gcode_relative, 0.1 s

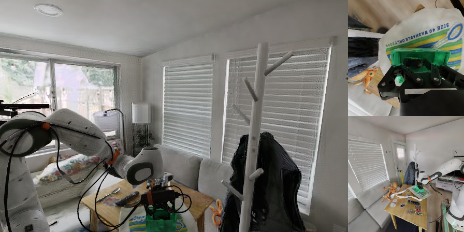R 466 -161 36, 11 -12 -99, -72 68 -16, 66. Camera -48 -728 622, 70 70 -13, 71 -71 3

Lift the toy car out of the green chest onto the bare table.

G91 G1 X0.0 Y0.0 Z0.0 A0.0 B0.0 C0.0 S66.4
